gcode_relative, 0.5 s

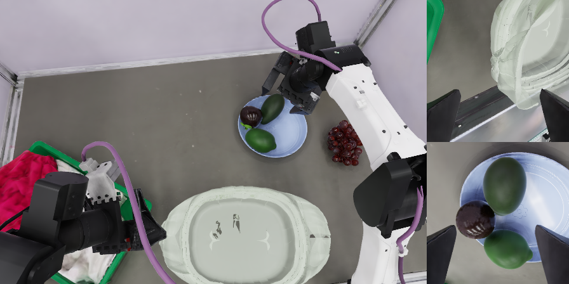R 509 -229 109, 39 7 -92, -53 -80 -29, 86. L 205 131 182, 23 -53 -82, -7 -85 53, 87. Camera 146 -3 757, 38 -5 -93, -13 -99 0

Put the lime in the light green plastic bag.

T1 G91 G1 X-0.3 Y-1.2 Z1.6 A-0.2 B0.0 C0.0 S86.8
T2 G91 G1 X0.2 Y-0.1 Z-0.1 A0.1 B0.1 C0.0 S86.8
